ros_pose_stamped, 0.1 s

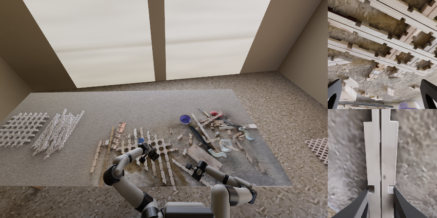R 310 -161 18, 2 3 -100, 80 -60 0, 25. L 457 187 142, 24 -30 -92, 77 63 0, 87. Camera -64 74 1239, 69 2 -72, 0 -100 -3
right_pose: {position: {x: 0.3102, y: -0.1610, z: 0.0181}, orientation: {x: -0.893, y: -0.450, z: -0.018, w: 0.008}}
right_gripper: {position: 0.0250}
left_pose: {position: {x: 0.4572, y: 0.1873, z: 0.1416}, orientation: {x: 0.420, y: 0.886, z: -0.084, w: 0.177}}
left_gripper: {position: 0.0871}

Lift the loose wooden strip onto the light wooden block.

right_pose: {position: {x: 0.3087, y: -0.1598, z: 0.0170}, orientation: {x: -0.893, y: -0.450, z: -0.019, w: 0.010}}
right_gripper: {position: 0.0000}
left_pose: {position: {x: 0.4574, y: 0.1875, z: 0.1418}, orientation: {x: 0.420, y: 0.886, z: -0.084, w: 0.177}}
left_gripper: {position: 0.0870}
